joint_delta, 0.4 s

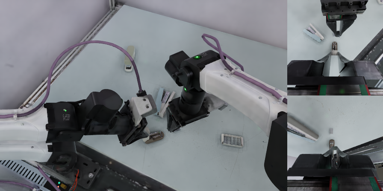R joints 55 126 105 -69 0 96, 220 66 69, 0 1 -100, -65 -76 -1, 11. L joints -46 35 10 -8 -2 0, 168 136 76, 61 -60 -53, -70 -71 0, 22. Camera -120 -2 704, 52 25 -82, 44 -90 0

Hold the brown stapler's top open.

R516545566473501553497 L497496484545493498489
